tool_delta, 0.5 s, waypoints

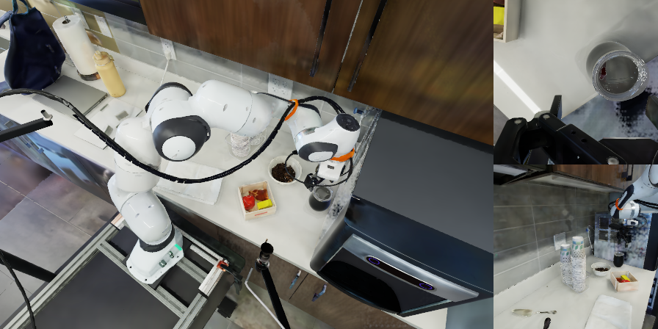R 277 909 533, 0 100 0, 91 0 42, 88. Camera 1106, 0 82 57, 100 0 0

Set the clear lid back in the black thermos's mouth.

R500500502500500500501
